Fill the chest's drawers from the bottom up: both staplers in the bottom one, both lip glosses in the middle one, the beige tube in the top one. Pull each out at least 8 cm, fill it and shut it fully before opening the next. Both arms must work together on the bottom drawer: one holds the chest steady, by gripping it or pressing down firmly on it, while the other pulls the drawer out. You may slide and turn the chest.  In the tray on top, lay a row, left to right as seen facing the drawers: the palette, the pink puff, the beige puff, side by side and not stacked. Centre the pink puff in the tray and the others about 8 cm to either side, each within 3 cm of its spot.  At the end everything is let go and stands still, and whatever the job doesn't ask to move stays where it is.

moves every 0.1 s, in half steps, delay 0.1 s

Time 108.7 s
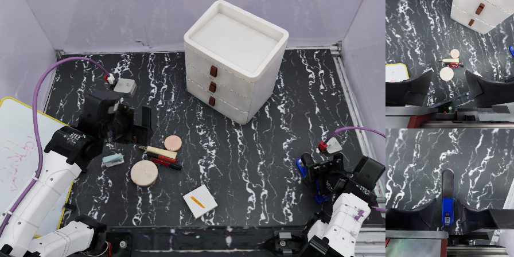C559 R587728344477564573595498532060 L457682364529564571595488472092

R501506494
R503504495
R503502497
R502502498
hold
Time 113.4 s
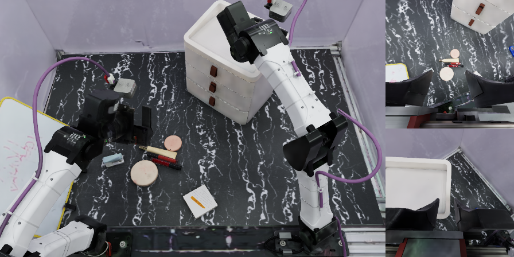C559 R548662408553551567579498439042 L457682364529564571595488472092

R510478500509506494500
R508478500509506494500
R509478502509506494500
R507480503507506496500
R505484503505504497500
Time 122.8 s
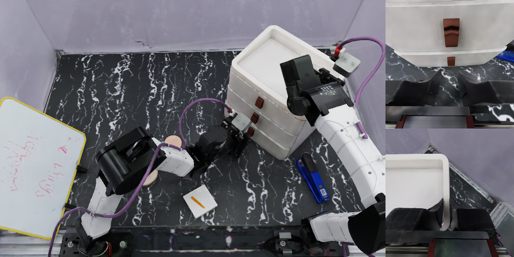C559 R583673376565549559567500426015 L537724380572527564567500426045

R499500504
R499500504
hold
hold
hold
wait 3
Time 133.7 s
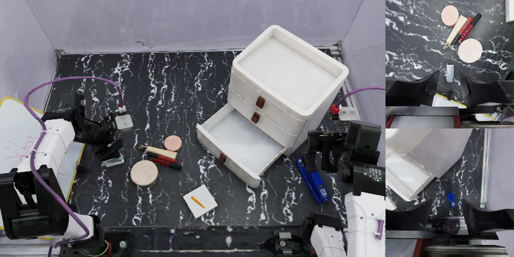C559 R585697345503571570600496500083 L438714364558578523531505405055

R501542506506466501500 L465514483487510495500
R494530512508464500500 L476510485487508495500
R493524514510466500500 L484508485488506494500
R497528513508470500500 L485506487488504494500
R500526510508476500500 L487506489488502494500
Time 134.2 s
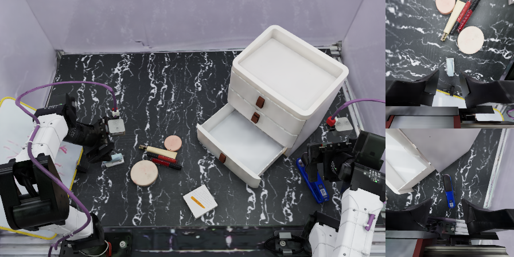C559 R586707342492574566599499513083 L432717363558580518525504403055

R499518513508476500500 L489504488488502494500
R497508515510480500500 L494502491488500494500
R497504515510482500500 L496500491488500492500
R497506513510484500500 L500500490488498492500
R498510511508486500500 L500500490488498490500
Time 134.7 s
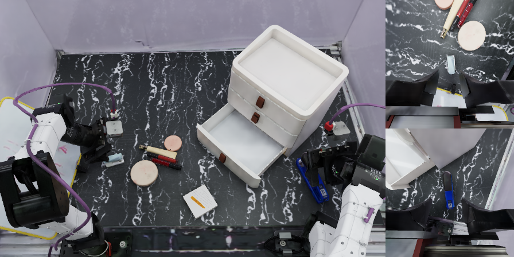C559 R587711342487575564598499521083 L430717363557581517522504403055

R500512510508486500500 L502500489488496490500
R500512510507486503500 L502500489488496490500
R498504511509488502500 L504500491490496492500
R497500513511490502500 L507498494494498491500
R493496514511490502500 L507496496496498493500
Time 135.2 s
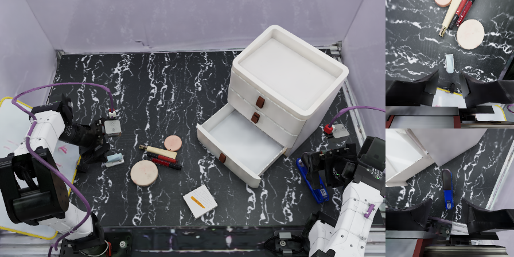C559 R588714341485576563597500524083 L429718362557581514523500403055

R493494514511492502500 L508496500499498494500
R495492513511492502500 L506498501
R495492513511492502500 L504498501
R494494512510494500500
R496496509506496501500
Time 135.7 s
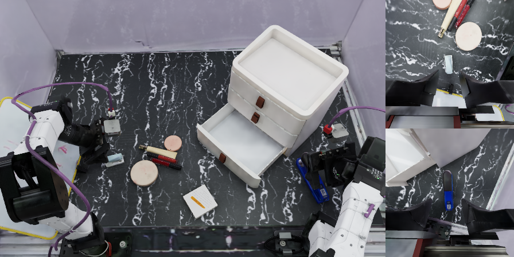C559 R588714342483575564597499526083 L429717362559579513524498403055

R497498505
hold
hold
hold
hold
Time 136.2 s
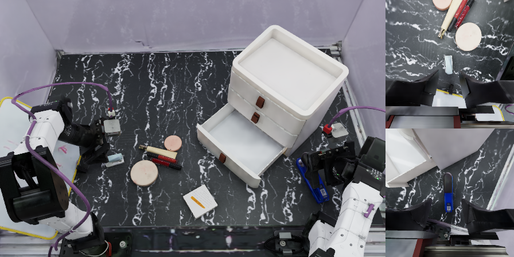C559 R587714343482573565596499528083 L430717362560579513524498403055

R502510500 L502514502
R502520502 L505526503
R503538503 L509546502
R503552503 L511564502498496500500
R506556507 L511568502
R506554509 L510564506
R507544511 L504552509
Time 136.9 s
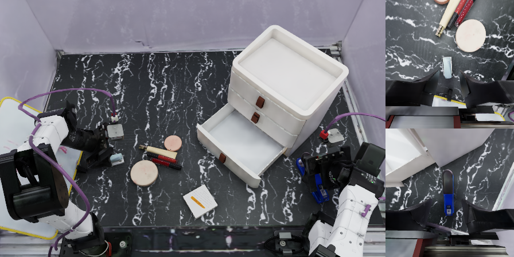C559 R587722343481574565596500528083 L431725361560579514526497403055

R507538511 L504546509
R506532509 L503534505
R506530507 L504524501
R503522505 L504516499
R503512503 L505514497
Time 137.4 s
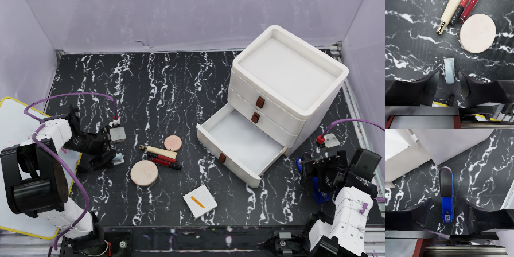C559 R588729343482573565596499528083 L430730363559579516527499404055

R503506503 L507514494498502500460
R502504502 L506514492496502501460
R500506500 L506512492496502501460
R500506498 L503508495498502500480
R499506496 L501508496498502500480
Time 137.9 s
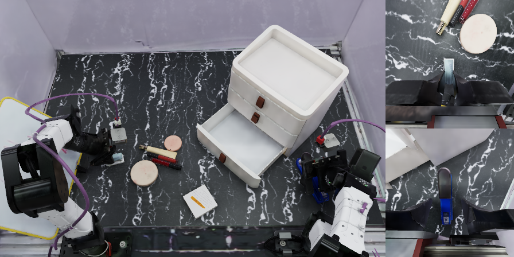C559 R588729344482573566596498528083 L431730363559579516526499404020

R499506496 L501508496498502500481
R501504496498502500460 L499498494
R502502498498502500460 L499488494
R502500500500502498460 L499470494
R502500500500502498460 L497450495
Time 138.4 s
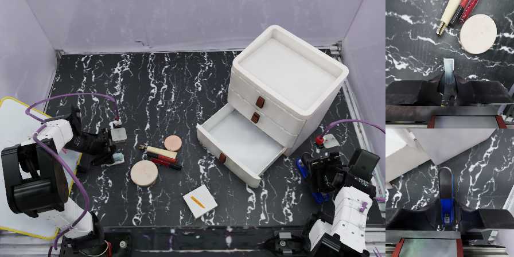C559 R588730344481573566596499528043 L431730363559579516526499404020

R504488499500502498460 L495432497
R503478497500502498475 L491414504
R503460495500502500477 L491416506507500503490
R503444495498502500476 L490424502507500503490
R503432497500500500476 L491444498
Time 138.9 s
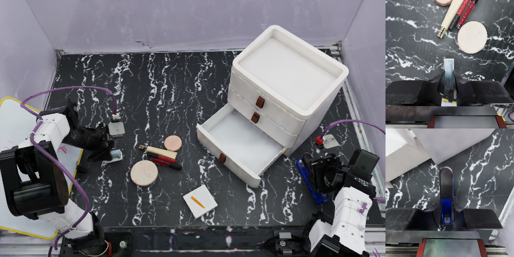C559 R587730343481574564596500528024 L431723362560579513526496404020

R508428506 L492458500
R510432510507500496490 L492466502507500503490
R508442508507498496490 L491468506509500502490
R507448511507498496490 L490468508511500504490
R509450512509498494490 L490468510511500504490
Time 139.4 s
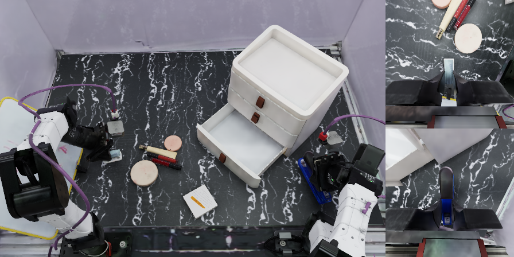C559 R587724341481576562596503526024 L431721361560579511526494404020

R509448514511496493490 L490470510511502504490
R509444514511496493490 L494480508507502503490
R510444516513496493490 L494494501
R510448516513496493490 L495504497
R510456516513496493490 L496504499
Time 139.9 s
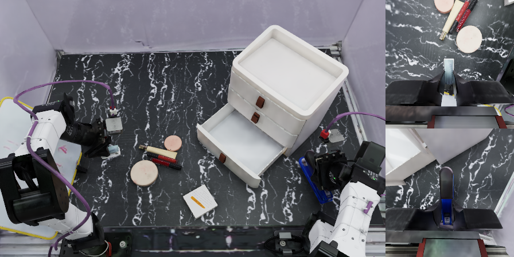C559 R587721341480577561596504526024 L431716362560579514525499403020

R509460514513496493490 L496504501
R510460516513496493490 L498504500
R510460518513496493490 L498504500
R508460519513496493490 L500504500
R508464519513496493490 L500504500
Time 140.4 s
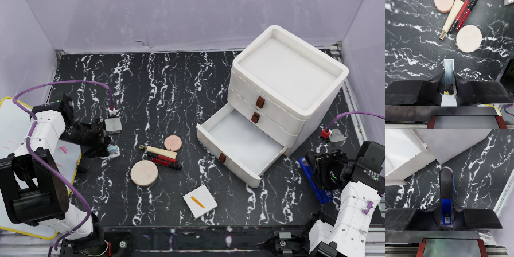C559 R587719341481576562596503526024 L431716362560579514525499403020

R505476511509496496490 L500504500
R499490506 L500504500
R497498503
R494500501
R494500501
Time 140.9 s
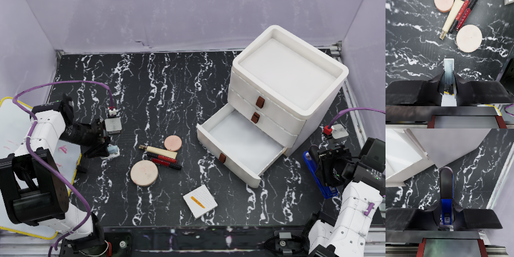C559 R588715343483574565596498527024 L430717362559579514525499403020

hold
hold
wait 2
R493492495 L514498497500504500490
R485482489496502499490 L527494494502508500490
R471466480493502497490 L553488488504516499490
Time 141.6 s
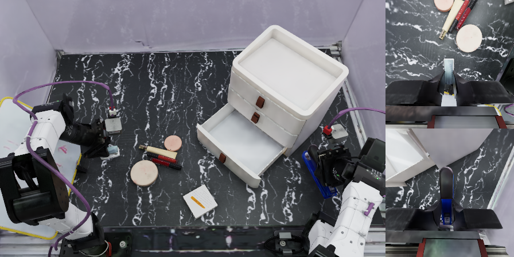C559 R588715343482574565596499528024 L431717362559579514525498403020

R458452470489502496490 L576480483506522499490
R454448461485506495490 L592474479510526498490
R456450452481512496490 L594470479512524497490
R460458450477516497490 L590470482512522497490
R462460451476520495490 L591472484510522498490
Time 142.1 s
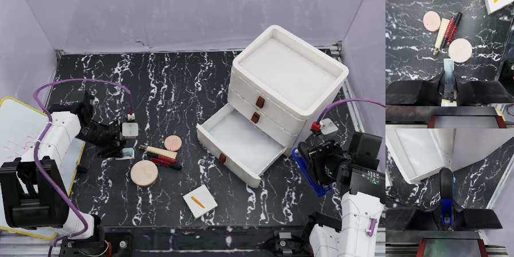C559 R577703340478574563593497536024 L445714359561579506508502400020

R463460455476522493490 L591474484510522498490
R464458459477524491490 L591472486512522497490
R486470472484528491490 L566474493512516497490
R487474487485532489490 L567468497514516497490
R481476498487534489490 L572464502516516496490
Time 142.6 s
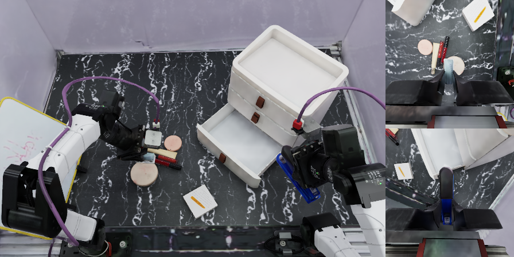C559 R564693332474580555591502541024 L461712354561579497491503400020

R466468504489528486490 L586458501518520496490
R454468525495528489490 L591458502517522494490
R457474545500534490490 L583462504517518494490
R470486548504534491490 L565470508513514495490
R471496564510532492490 L553476509512510497490
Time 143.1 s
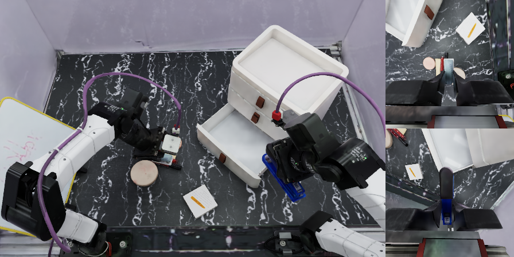C559 R552687332478586546592503538024 L475707351561579492476509403020

R468502577515526495490 L541480509510506498490
R461500589520524496490 L539480510509506496490
R457504602524520499490 L529482510509504496490
R459508608527518500490 L523484513507502496490
R463512611529518502490 L516486515507500496490
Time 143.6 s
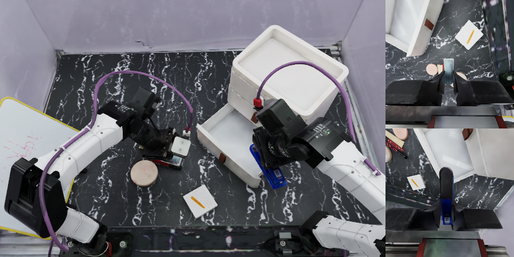C559 R543690342485588546595501530024 L480706350560579490470511405020

R468516614529518500490 L515486513507500496490
R471522615529518500490 L515486511507500494490
R475526616528518498490 L515486511507500494490
R477526616528516498490 L513486511507500494490
R479528615528516498490 L510488508505500497490
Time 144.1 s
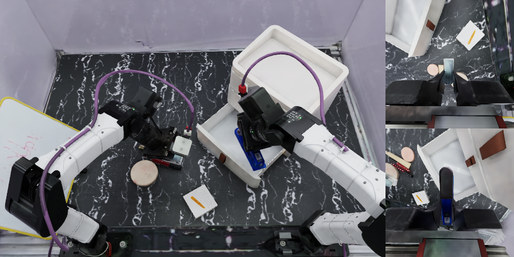C559 R534696357484584552596502527024 L481705351561579491471512405020

R483524606528516498490 L505492505
R482520604528514498490 L502496502
R484516602528514498490
R488510593526514496490
R492502584526514496490
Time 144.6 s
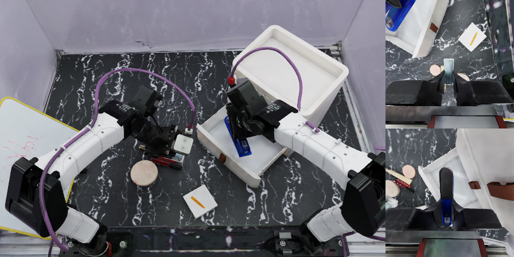C559 R528704371484581557597502524024 L482704352562578493471514405020

R500486566526512496490
R508476552526512496490
R514484542521512495490
R517498537520512496490
R518522533519512494490
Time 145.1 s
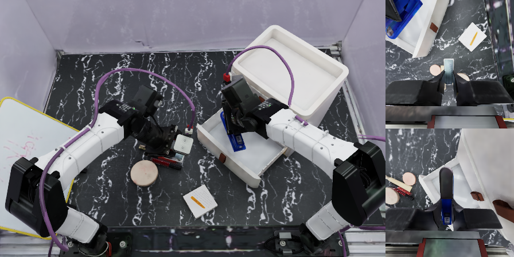C559 R525706376484579559597502523024 L482704352562578493471514405020

R519544531517512494490
R524570523514512491490
R527582519510510490490
R525562519510510490490
R521546522515510493490
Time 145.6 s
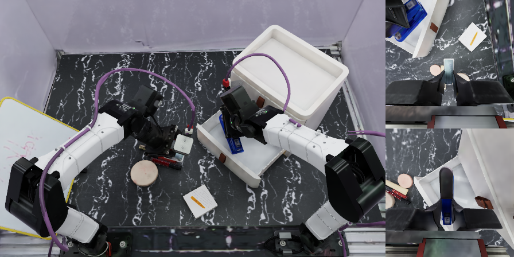C559 R525715377484578560597502523024 L482704352562578493471514405020

R520536524515512495490
R523536521515512495490
R524538517512512491490
R526536515512512491490
R526532515512512491490
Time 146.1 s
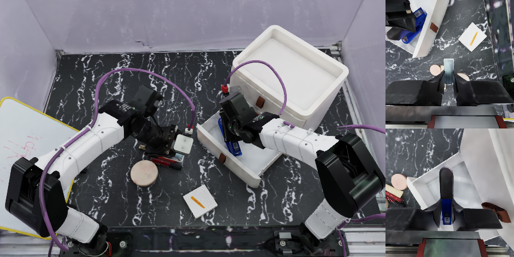C559 R524721378483577561597503523024 L482704352562578493471514405020

R528524514512512491490
R528524514510512492490
R527524512510512492490
R529528512510512490490
R529528512510512490490
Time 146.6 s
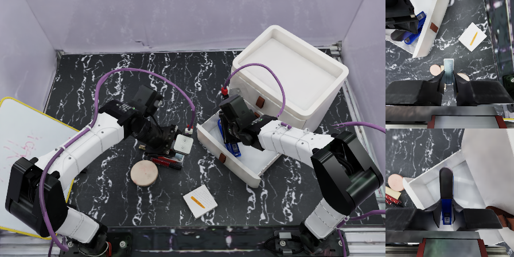C559 R524723379483577562597503523024 L482704352562578493471514405020

R529522512510512490490
R529516512510512492490
R529512510510512492490
R529510510510512492490
R527508510510510492514
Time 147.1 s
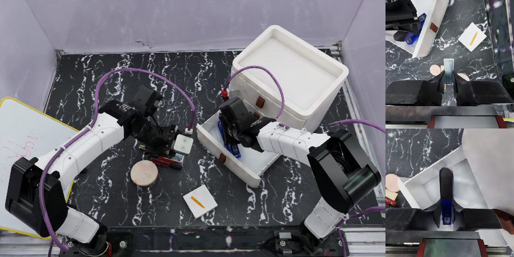C559 R525726379484577562597502523024 L482704352562578493471514405020

R521500512508510492512
R515496511507506494511
R513500501501504496500
R511506493
R510506492
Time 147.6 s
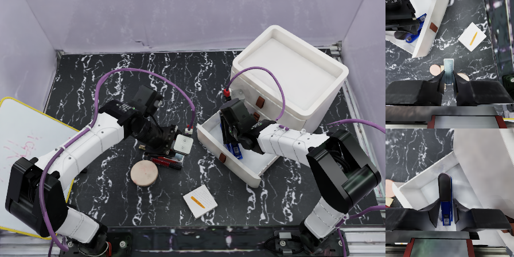C559 R527726381488573567598499519035 L482704352562578493471514405020

R508506490
R508506490
R506506488
R506506488
R504506491
R503504493
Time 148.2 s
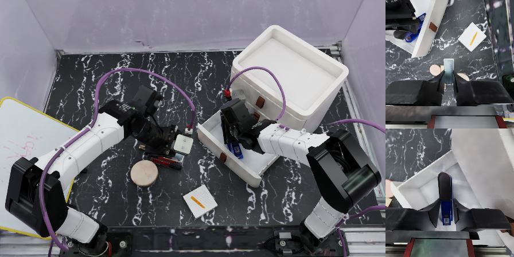C559 R527726381489574567598498518035 L482704352562578493471514405020

R501502496
hold
R496498501
R496496501
R496496501
R495496503
R495496503
R495496503
R495496503
R495496503
R495482503
R495468503502498502500
R495440503505496503500
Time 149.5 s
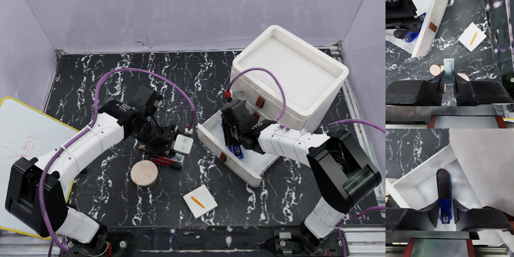C559 R528727380490575565598497518035 L482704352562578493471514405020

R495414503503494503500
R493394504503492503500
R492382508503492503500
R494408501500494502500
R496422484498492498500
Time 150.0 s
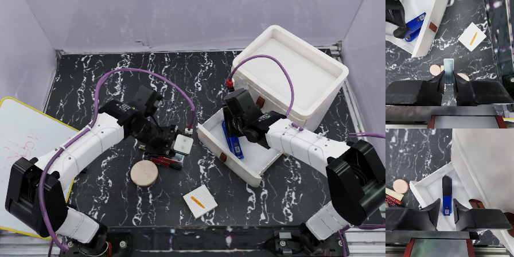C559 R528711381486571569598499521035 L482704352562578493471514405020

R495428470495492497500
R492426465495492497500
R489414453498488502500
R487416441500484502500
R490422428500482502500
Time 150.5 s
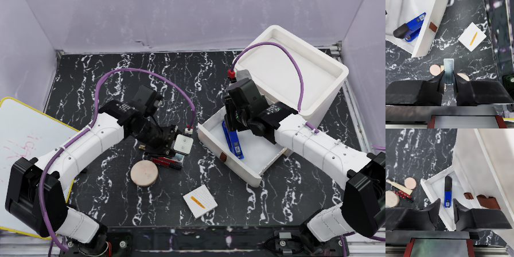C559 R528698377484571569597499525035 L482704352562578493471514405020

R492440444498484500500
R495450440500478502500
R499458433500472502500
R500462420500466502500
R504468409500460502500
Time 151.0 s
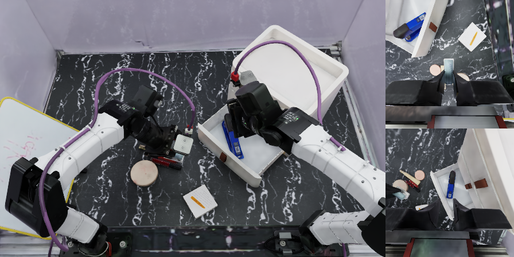C559 R528686366474567569594500535035 L482704352562578493471514405020

R507482404498458500500
R507496410495458497500
R504496407497456497500 L511498502
R503494405497456497500 L521496503
R502496409497458497500 L528496504
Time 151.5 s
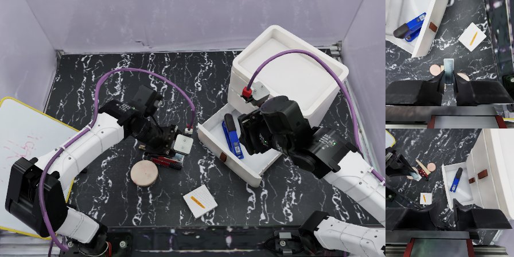C559 R531678351456561566584501555035 L482704352562578493471515406020

R504492409497456497500 L544496506
R504492409497456495500 L558500510496500501490
R503498411495458495500 L563504515
R502496418495460495500 L576504518496500501490
R504492425497464497500 L584502520496500501490
